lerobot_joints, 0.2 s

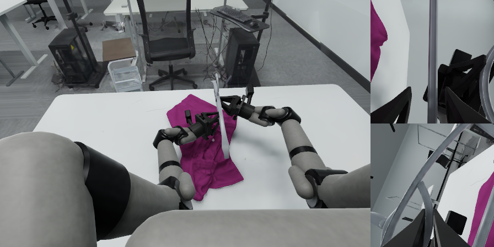R joints -12 6 8 -72 47 54 -54, 623 -69 181, 50 86 10, 34 -9 -93, 9. L joints 1 -25 21 -71 32 66 -41, 587 -69 118, 55 -83 8, 4 12 99, 38. Torso joints 708. Base. Camera 66 61 653, 68 1 -74, 0 -100 -1
{"right_j1.pos": -11.5, "right_j2.pos": 5.8, "right_j3.pos": 8.1, "right_j4.pos": -72.1, "right_j5.pos": 46.9, "right_j6.pos": 54.4, "right_j7.pos": -53.9, "right_grip.pos": 11, "left_j1.pos": 0.5, "left_j2.pos": -24.8, "left_j3.pos": 21.4, "left_j4.pos": -71.4, "left_j5.pos": 31.6, "left_j6.pos": 65.9, "left_j7.pos": -41.1, "left_grip.pos": 42, "t1.pos": 708.2, "forward.pos": 0.0, "left.pos": 0.0, "turn_left.pos": 0.0}

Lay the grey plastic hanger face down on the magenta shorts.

{"right_j1.pos": -11.5, "right_j2.pos": 5.8, "right_j3.pos": 8.1, "right_j4.pos": -72.2, "right_j5.pos": 46.9, "right_j6.pos": 54.4, "right_j7.pos": -53.9, "right_grip.pos": 0, "left_j1.pos": -0.5, "left_j2.pos": -24.9, "left_j3.pos": 21.6, "left_j4.pos": -69.9, "left_j5.pos": 31.3, "left_j6.pos": 65.0, "left_j7.pos": -41.1, "left_grip.pos": 0, "t1.pos": 708.2, "forward.pos": 0.0, "left.pos": 0.0, "turn_left.pos": 0.0}
